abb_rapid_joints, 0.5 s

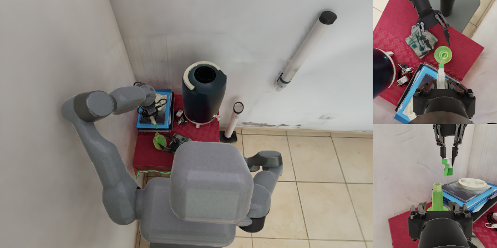R joints -15 56 -71 105 52 5 27, 403 183 144, 52 80 -30, 84 -55 0, 64. L joints -71 -70 135 -96 -24 -21 37, 488 236 239, 3 0 -100, -54 84 -1, 26. Camera -43 2 1305, 44 3 -90, 5 -100 0
T_ROB_R: MoveAbsJ [-14.7,56.4,-71.2,104.6,51.9,4.9,26.8], vmax, fine, tool0;
T_ROB_R: g_MoveTo 64.3;
T_ROB_L: MoveAbsJ [-71.5,-70.4,134.5,-95.5,-24.5,-20.7,37.4], vmax, fine, tool0;
T_ROB_L: g_MoveTo 26.1;

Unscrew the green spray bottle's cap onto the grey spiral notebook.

T_ROB_R: MoveAbsJ [-15.0,47.1,-73.1,113.5,49.3,5.7,27.8], vmax, fine, tool0;
T_ROB_R: g_MoveTo 65.1;
T_ROB_L: MoveAbsJ [-65.5,-71.1,134.5,-86.9,-38.2,-12.7,42.5], vmax, fine, tool0;
T_ROB_L: g_MoveTo 0.0;
